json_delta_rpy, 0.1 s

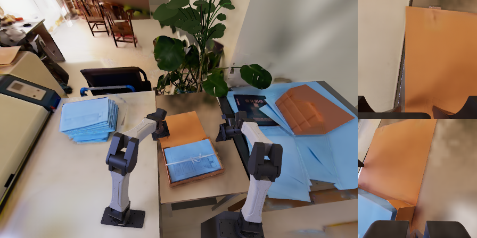R 442 -191 46, 22 65 -73, 49 -72 -49, 0. L 437 154 26, 37 -2 -93, 34 -93 15, 56. Camera -52 23 865, 62 4 -79, 8 -100 2

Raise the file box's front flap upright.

{"right": {"position": {"x": 0.2, "y": 0.4, "z": 0.4}, "grip": 0.02}, "left": {"rotation": {"roll": 0.0, "pitch": -0.1, "yaw": 0.0}}}
